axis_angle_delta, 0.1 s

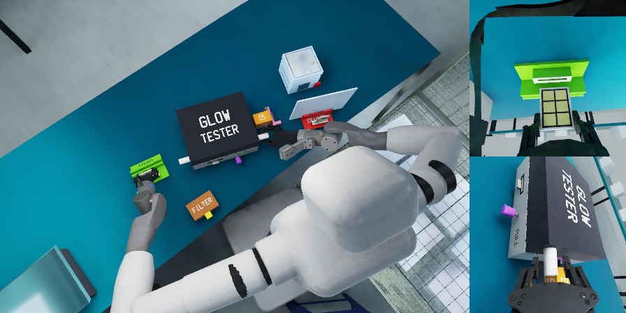R 383 -49 111, 55 70 -45, 70 -9 71, 39. L 443 417 96, 62 0 -79, -2 100 -2, 49. Camera 64 237 1263, 24 -12 -96, -43 -90 1

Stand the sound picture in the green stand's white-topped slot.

right position: 0.0 0.0 0.0; rotation: 0.79 0.60 -0.12 0.2; gripper: 4.0
left position: -0.1 0.0 -0.5; rotation: -0.11 0.46 0.88 0.2; gripper: 3.9
